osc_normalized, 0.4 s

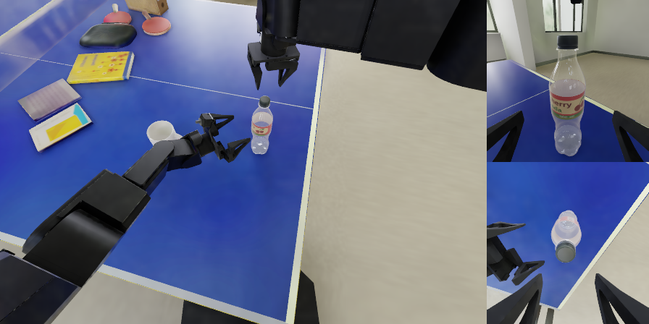R 665 -36 297, -1 1 -100, 21 -98 -2, 55. L 622 44 167, 50 -86 0, -86 -50 0, 95. Base. Camera 219 23 668, 50 1 -86, 1 -100 -1

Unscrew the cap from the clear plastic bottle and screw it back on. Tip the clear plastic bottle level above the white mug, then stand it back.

done
